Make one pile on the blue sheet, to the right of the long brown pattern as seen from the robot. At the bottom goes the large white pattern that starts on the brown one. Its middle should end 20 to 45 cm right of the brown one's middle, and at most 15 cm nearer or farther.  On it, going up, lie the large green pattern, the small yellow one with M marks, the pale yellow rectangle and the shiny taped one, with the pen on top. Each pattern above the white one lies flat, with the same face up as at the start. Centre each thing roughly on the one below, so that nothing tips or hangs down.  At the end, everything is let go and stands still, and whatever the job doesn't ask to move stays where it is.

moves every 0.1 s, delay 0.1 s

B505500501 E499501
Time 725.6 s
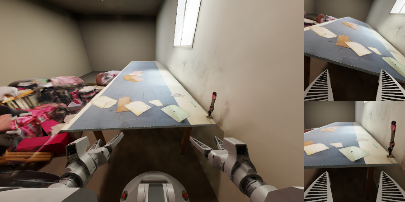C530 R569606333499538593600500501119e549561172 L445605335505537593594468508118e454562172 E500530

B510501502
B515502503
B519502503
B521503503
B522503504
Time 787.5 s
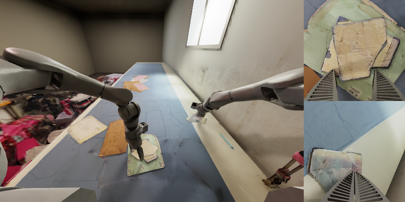C530 R613645430516574566549436559000e612537304 L478650335501600500572500431094e421507315 E500530

R504520509509500497500 L484483505
R504523503503501499500 L474485509
R501516502 L467489512
R500513500 L465493512
R499509495 L465495511
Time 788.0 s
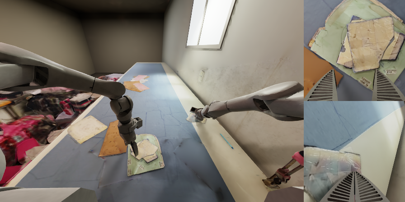C530 R614652433518567572547430553000e611545303 L467644339501600501571500430094e414503311 E500530

R498507489 L465495511
R497507478 L465495511
R498507471 L465495511
R499507465e519496482 L466495511
R499507462e520497480 L466495511
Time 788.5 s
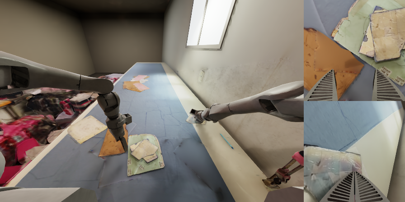C530 R611652425518566573547429552000e615543299 L450642345501600500571500430094e406503305 E500530

R500507460 L466495511
R499507460 L466495511
R499507460 L466495511e495492492
R499507461 L467494511e497490494
R499507461 L469491518
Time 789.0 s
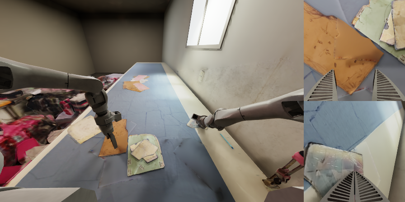C530 R608652409518565573548429552000e623542290 L433640350500600499572499430094e401502300 E500530

R498507460 L469493517
R498506460e513503476 L469495513
R498506460e513505475 L469494513
R500507463 L474495512
R499506467 L479496511e503494501
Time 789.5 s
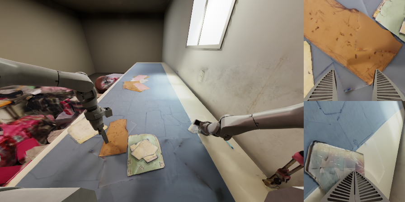C530 R606652393518566573548429552000e628541280 L417637356500600500572500430094e400500297 E500530

R500505474 L490498507e504494502
R501503479 L498496507
R502497487 L501498503
R503490493
R503487498495500501540
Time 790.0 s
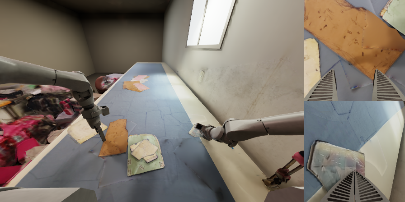C530 R605651385518567572548430553000e631540276 L414637358500600500572500431094e400499297 E500530

R503488499491499502540
R506485499487499502540 Le505496503
R508484497483499503540e499475510 Le505495504
R514485497482500503540e498474513 L501497504
R515485498483500503540
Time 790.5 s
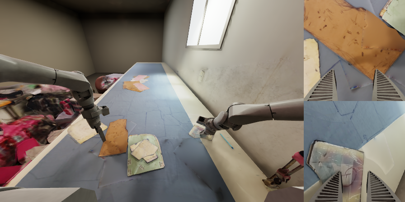C530 R606646382512584553550449570077e631532277 L415637358501600500572500430094e401498298 E500530

R517492494483500503526
R519496493482499503512
R519498493482499503500
R517499495484499503500
R512500498490499501500
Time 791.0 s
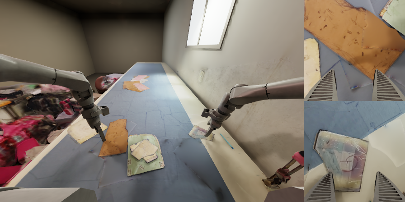C530 R613644378504597524552477583102e627524285 L414637358501600500572500431094e401497298 E500530

R510502497492499501500
R509504493490500501500 Le505497504
R510503494491500501500 Le505496504
R508503496492499501500 L500498504
R506503497495500500500
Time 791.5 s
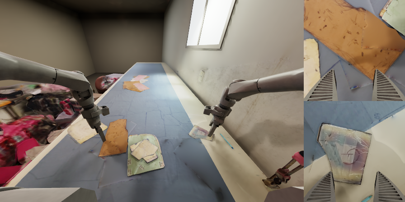C530 R617644376501600510551491585102e623523293 L415636358501600500572500430094e402496298 E500530

R506504497495500500500
R506503495494500501500 L499502499
R506502497494499501500
R505502497495499501500
R504502499
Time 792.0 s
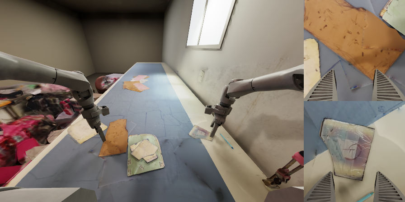C530 R619645374499600501551500586102e620525297 L415637358501600500572500430094e402496298 E500530

R502502500
hold
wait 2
R497507496500504499500
R495512492500506499500
R494512491499506500500
